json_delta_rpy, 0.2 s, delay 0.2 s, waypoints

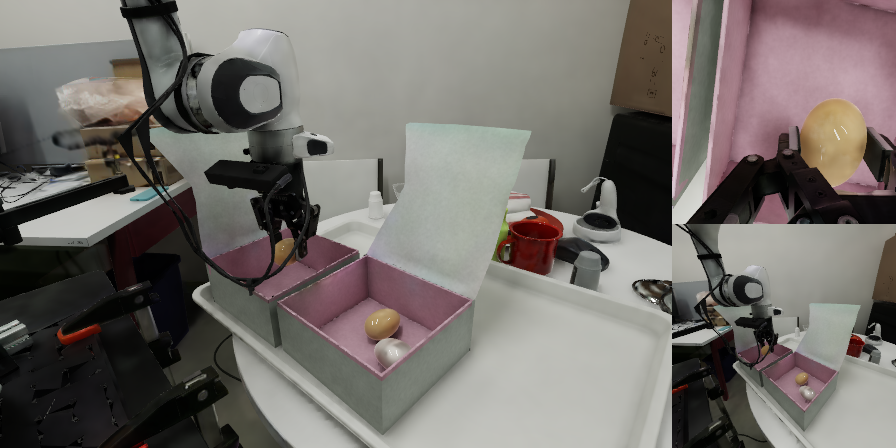R 448 122 99, -2 -1 -100, -27 96 0, 44. Camera 142 -382 390, 59 71 -39, 75 -66 -6

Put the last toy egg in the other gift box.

{"arm": {"position": {"x": -6.9, "y": 6.6, "z": -43.6}, "rotation": {"roll": 0.3, "pitch": -1.1, "yaw": -1.4}, "grip": 0.06}}
